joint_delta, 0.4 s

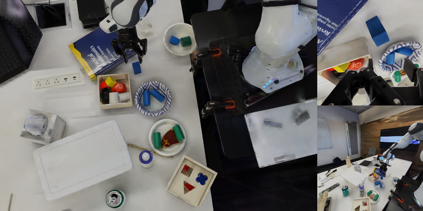R joints -65 49 32 -118 0 140 -105, 455 -167 119, -4 52 -85, -92 32 24, 57. Camera 472 389 1379, -6 -27 -96, -98 21 0

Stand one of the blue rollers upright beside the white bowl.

R806382316449449499999499
